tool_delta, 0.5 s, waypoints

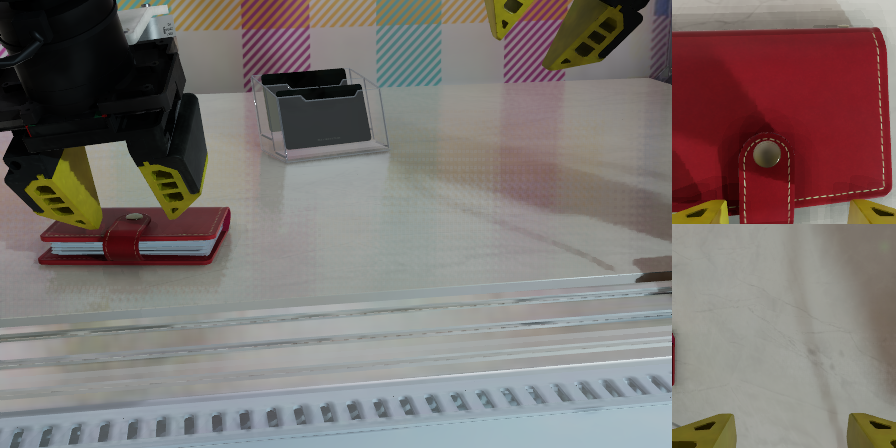R 132 64 626, -52 85 6, 85 51 15, 39. L -120 142 498, 15 91 39, 99 -13 -7, 43. Camera 180, 0 30 95, 100 1 0

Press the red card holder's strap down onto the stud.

R502492487504505497501 L512493494517514504501
